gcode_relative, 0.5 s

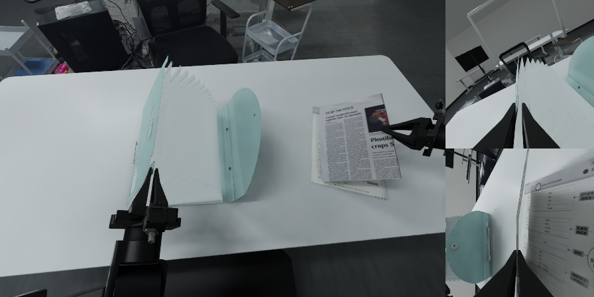R 523 -412 119, 57 64 -51, -6 -59 -81, 1. L 358 153 212, 100 2 5, 4 -88 -46, 7. Base. Camera 217 26 547, 50 0 -86, 0 -100 0

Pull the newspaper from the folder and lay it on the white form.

T1 G91 G1 X1.0 Y-22.0 Z-56.4 A0.5 B-1.1 C0.0 S0.0
T2 G91 G1 X0.0 Y0.0 Z0.0 A0.0 B0.0 C0.0 S3.4
